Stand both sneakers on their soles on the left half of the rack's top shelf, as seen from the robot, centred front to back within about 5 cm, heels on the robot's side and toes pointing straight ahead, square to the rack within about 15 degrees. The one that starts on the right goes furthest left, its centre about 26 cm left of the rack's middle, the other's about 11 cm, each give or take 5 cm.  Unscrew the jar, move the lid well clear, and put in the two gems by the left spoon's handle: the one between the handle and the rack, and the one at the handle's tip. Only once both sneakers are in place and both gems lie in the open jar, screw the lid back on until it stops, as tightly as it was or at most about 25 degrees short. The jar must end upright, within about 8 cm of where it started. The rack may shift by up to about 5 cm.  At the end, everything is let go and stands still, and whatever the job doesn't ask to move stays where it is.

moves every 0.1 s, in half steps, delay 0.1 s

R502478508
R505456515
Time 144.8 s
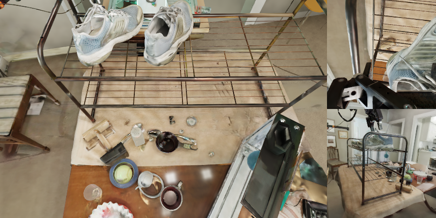C563 R442581373489594468599514505089e485495506

R511428516504508498500
R518404513505514496500
R521416492510528492460
R522442471512538488460
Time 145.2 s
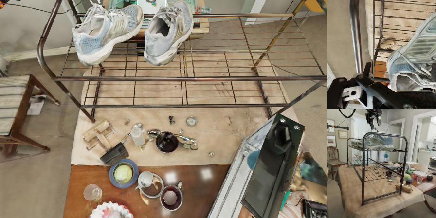C563 R443573375488595470599513502088e486495507

R521472454517544484460
R518492440519546484467
R512502430522548483477
R511504425522550483487
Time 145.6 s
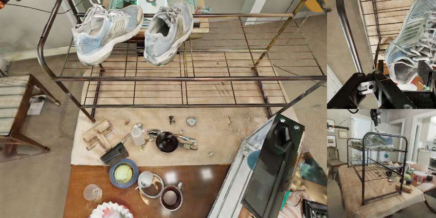C563 R447568370489597477598507483051e486493501

R511502425522550483500
R512500427521548485500
R507496443516536489500
R507494450513532489500
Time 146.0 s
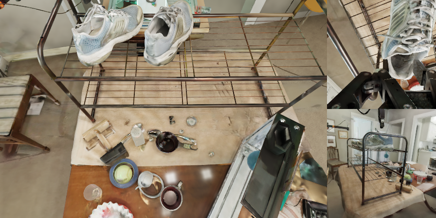C563 R449570361492599488592503462043e485490485

R507494458513528489500
R509492463512526488500
R507492465511524490500
R507492474507518493500
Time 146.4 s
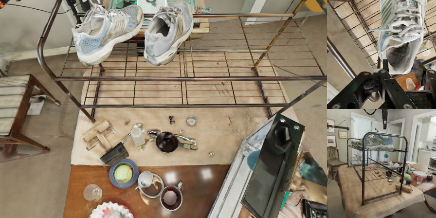C563 R450570356495600494587501451043e484490476

R505492477507516493500
R508492479507516493500
R508490479509518494500
R510490476509518494500
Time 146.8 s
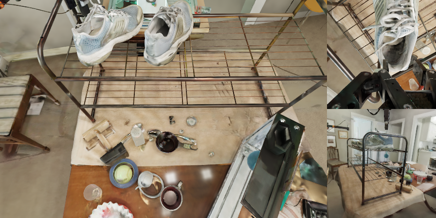C563 R450571353497600497583500445043e483490471

R508492479506514494500
R506492483505510496500
R504492490503506495500
R503492495502506497500
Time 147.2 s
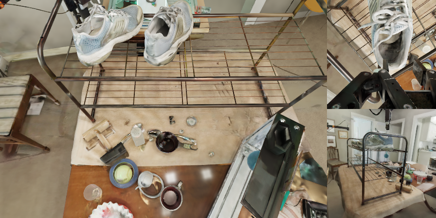C563 R451571351498600499581501441043e483490468

R505490496502504497500
R505490496502504497500
R505492496
R502496497
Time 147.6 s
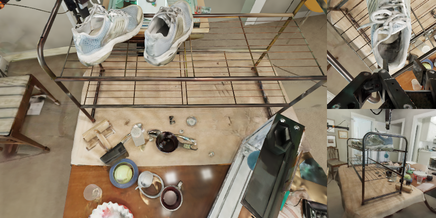C563 R451570351499600499580500440043e483490467

hold
hold
hold
hold
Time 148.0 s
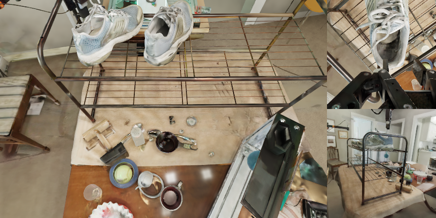C563 R451570350500600500579500439043e482490466

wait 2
R514522504
R526546507500498500500
R537572509
R540590508497496501500
R532574505
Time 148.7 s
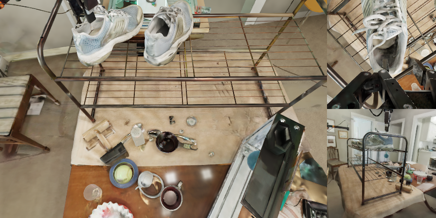C563 R455575351501600502580501440043e483490465

R520566505
R510558504
R503552502
R503550502
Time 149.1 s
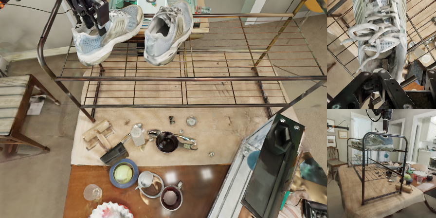C563 R457584351500600502580501440043e483491465

R504542500
R503534499
R503526499
R503520499
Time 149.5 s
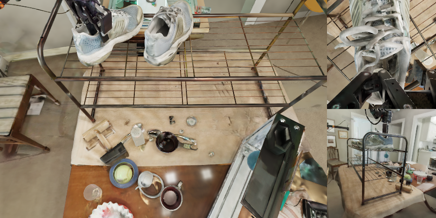C563 R457589351500600502580501440043e483491463

R503514499495498501460
R502510501495498501460
R502508501495498501460
R502508501497498501470
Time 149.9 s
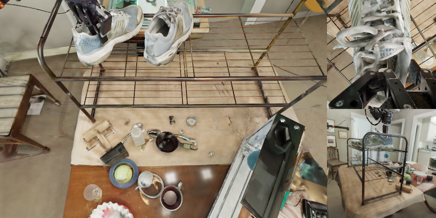C563 R457590351500600502580501440025e483491463

R502508501497498501480
R501508505497498501488
R500508504497498501490
R499506506499498502490
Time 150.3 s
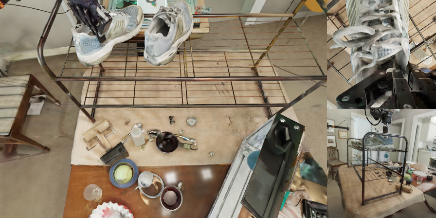C563 R458591351500600501580500441010e483491463

R499506509499500502491
R499506509
R499506509
R500506507
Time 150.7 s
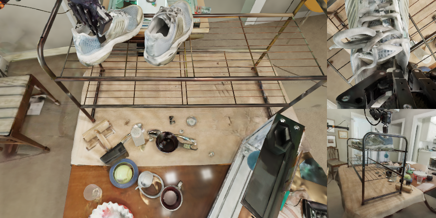C563 R458591351500600499580499441010e483491464

R500506507
R500494507
R500484507
R500472507
R500462507
R499462506
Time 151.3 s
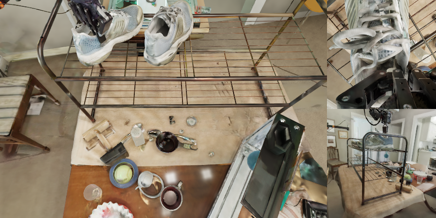C563 R458591351500600499580499441010e483491464

R499462506
R497464501
R498466499
R498466499
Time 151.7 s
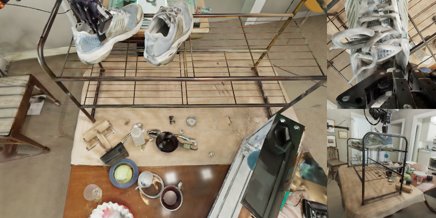C563 R458590352500600500580499441010e483490465

R498466499
R498468496
R497474493
R498484492
